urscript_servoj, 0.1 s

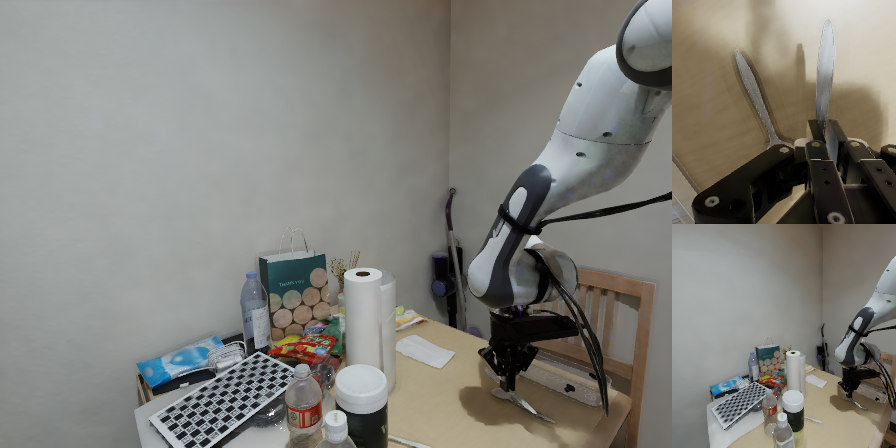R joints -13 29 -8 -128 11 156 -4, 489 -201 73, -3 1 -100, 44 90 0, 10. Camera 175 471 539, 80 -58 -15, -59 -80 -4
servoj([-0.2210, 0.5045, -0.1465, -2.2416, 0.1941, 2.7142, -0.0628])
rq_move(225)

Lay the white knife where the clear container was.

servoj([-0.1852, 0.4647, -0.1113, -2.3212, 0.1662, 2.7847, -0.1115])
rq_move(255)
